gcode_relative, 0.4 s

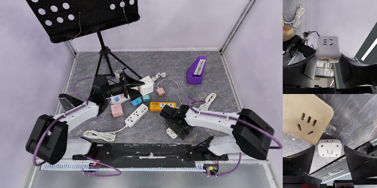R 125 -146 18, 18 -17 -97, -71 -70 -1, 86. L 258 32 260, 32 -95 -4, 25 5 97, 57. Camera -108 15 850, 49 3 -87, 1 -100 -3

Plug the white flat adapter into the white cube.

T1 G91 G1 X0.2 Y0.4 Z-0.7 A-0.1 B-0.1 C0.2 S82.8
T2 G91 G1 X0.0 Y0.0 Z0.0 A0.0 B0.0 C0.0 S43.8
